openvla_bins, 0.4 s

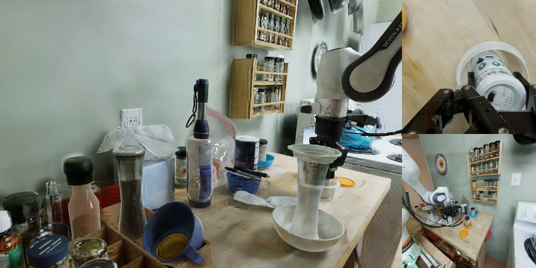R 366 112 767, 1 98 21, 19 21 -96, 48. Camera 339, 2 -98 -21

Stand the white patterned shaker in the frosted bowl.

128 128 129 128 128 128 255
